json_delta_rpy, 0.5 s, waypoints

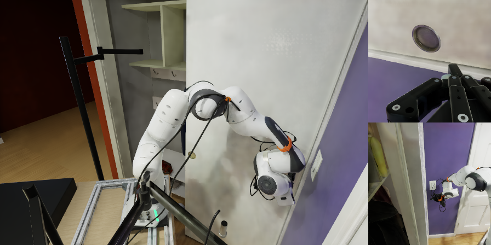R 688 -23 61, 74 44 -51, 44 25 86, 0. Camera 60 -637 747, 12 89 -44, 99 -13 0

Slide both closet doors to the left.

{"arm": {"position": {"x": 25.3, "y": 36.0, "z": -73.6}, "rotation": {"roll": 1.3, "pitch": -1.0, "yaw": 7.7}}}
